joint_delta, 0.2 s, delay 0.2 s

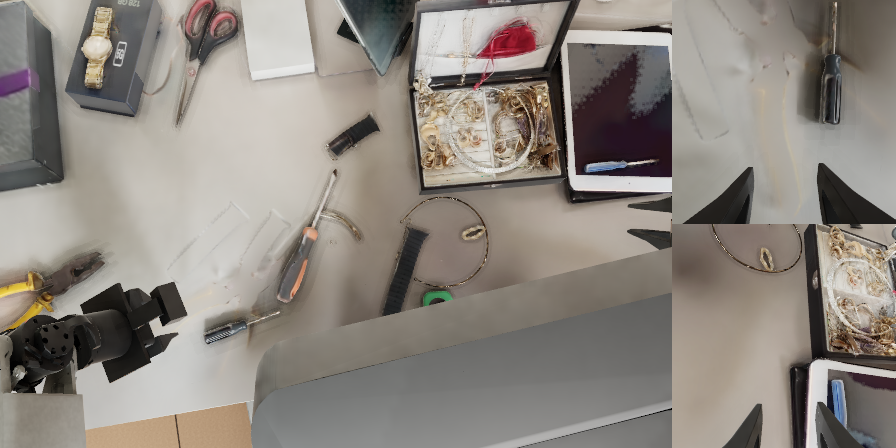R joints 47 -22 -31 122 14 18 69, 253 -357 107, 40 61 -68, 91 -17 38, 31. L joints -36 34 8 -124 -27 18 75, 269 266 62, 9 -46 -88, -98 -18 -1, 39. Camera 161 60 992, 19 -5 -98, -23 -97 0

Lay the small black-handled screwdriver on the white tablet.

R480529491501509504528501 L483499475477490509485501
